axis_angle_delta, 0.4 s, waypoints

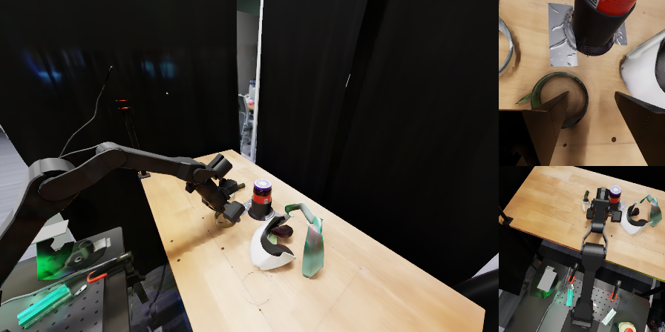R 539 100 46, 48 -12 -87, 16 -96 22, 63. Camera 332 -320 501, 48 74 -47, 85 -53 3

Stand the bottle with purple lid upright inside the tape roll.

position: -0.1 0.0 1.6; rotation: 0.19 -0.98 0.00 12.6; gripper: 8.6
